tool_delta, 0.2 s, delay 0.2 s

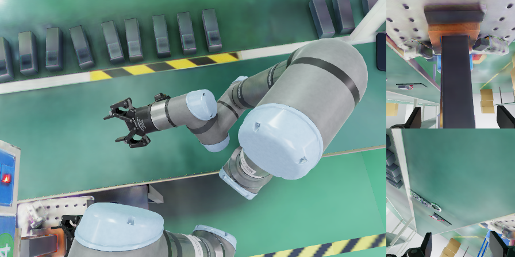R -234 870 255, -86 51 -5, 37 53 -77, 71. L -382 906 -66, -88 47 -8, 9 0 -100, 87. Camera 1045, 0 96 28, 100 0 0

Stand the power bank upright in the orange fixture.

R500500500500500500499 L500500498500500500501
